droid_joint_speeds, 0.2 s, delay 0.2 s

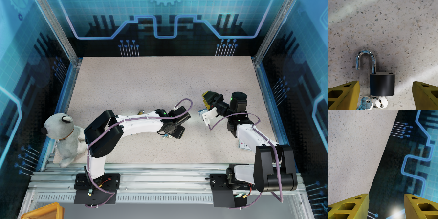R joints 2 72 29 20 -35 -113, 350 -191 164, 73 61 -32, 14 32 94, 34. L joints -59 111 74 -34 -9 -29, 242 -45 40, 31 -18 -93, -49 -87 1, 54. Camera -177 -7 949, 51 1 -86, 0 -100 -1

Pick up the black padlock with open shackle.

[0.00, 0.00, 0.00, 0.00, 0.00, 0.00, 0.64, 0.00, 0.07, -0.03, 0.07, -0.01, -0.01, 0.42]
